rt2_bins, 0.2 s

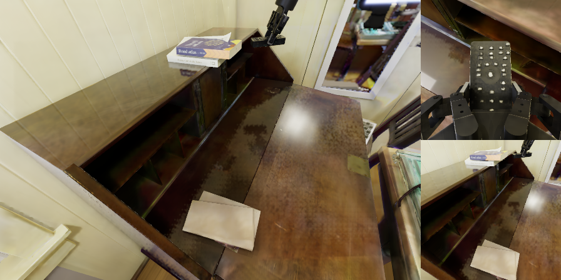R 643 -400 246, 30 19 -93, 53 -85 -1, 54. Camera 423 419 444, 42 -59 -69, -85 -52 -7

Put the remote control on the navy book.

0 136 150 155 128 128 114 212
